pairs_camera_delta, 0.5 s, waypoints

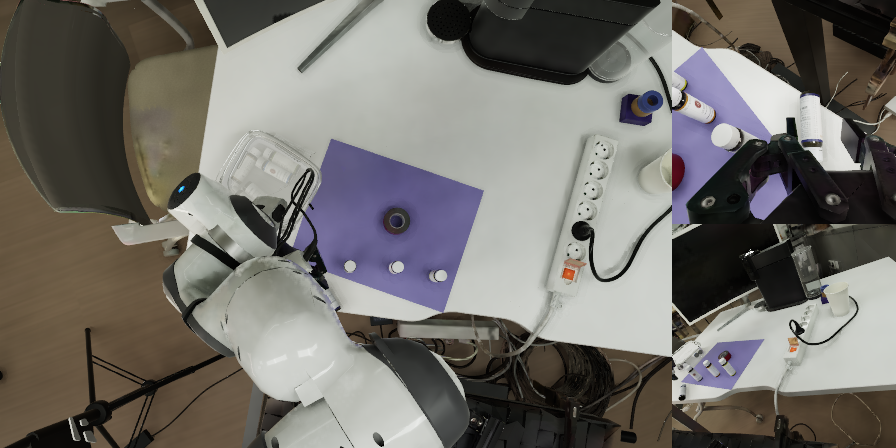R -44 123 1089, 53 50 68, -81 54 23, 45. Camera 1159, -1 -10 -99

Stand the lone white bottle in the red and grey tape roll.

position x=+7 y=-1 z=+33 rotation rx=+0.2 ry=-0.1 rz=+0.0 grip=-10
